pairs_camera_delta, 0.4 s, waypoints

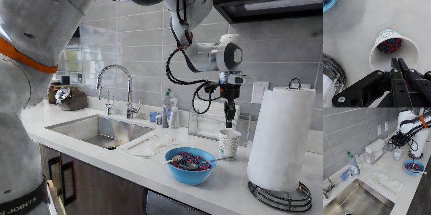R 275 71 758, 4 98 21, 20 -22 96, 5. Camera 370, 3 -98 -21

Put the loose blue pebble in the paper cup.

position x=+7 y=+0 z=+0 rotation rx=-1.0 ry=-1.3 rz=-0.4 grip=-5
